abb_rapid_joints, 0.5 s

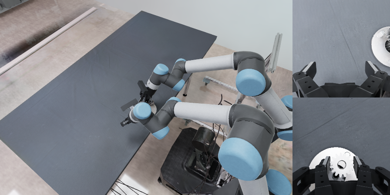R joints -168 -41 68 -137 -72 -42, 777 133 81, 23 37 -90, 84 -54 0, 40. L joints -184 -58 93 -151 -97 15, 747 301 132, 42 -15 -90, -35 -94 0, 85. Camera 368 709 1081, 33 -50 -80, -84 -55 0
T_ROB_R: MoveAbsJ [-167.7,-40.5,68.2,-136.8,-71.7,-42.0], vmax, fine, tool0;
T_ROB_R: g_MoveTo 39.7;
T_ROB_L: MoveAbsJ [-183.9,-57.8,93.4,-151.2,-97.1,14.7], vmax, fine, tool0;
T_ROB_L: g_MoveTo 84.7;

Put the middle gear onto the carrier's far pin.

T_ROB_R: MoveAbsJ [-167.5,-38.8,64.6,-135.1,-71.7,-41.8], vmax, fine, tool0;
T_ROB_R: g_MoveTo 0.0;
T_ROB_L: g_MoveTo 84.5;
